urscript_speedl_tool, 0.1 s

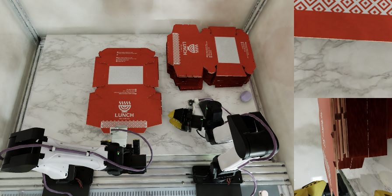R 120 885 361, -94 23 24, 22 97 -6, 48. L -89 877 251, -1 75 66, 100 -2 3, 93. Camera 967, 1 89 46, 100 -2 0

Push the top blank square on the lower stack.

speedl(in_tool([0.098, -0.053, -0.028, -0.28, 0.71, 0.12]), a=5) # right
rq_move(94) # right
speedl(in_tool([0.042, -0.012, 0.065, 0.01, -0.32, -0.03]), a=5) # left
rq_move(0) # left
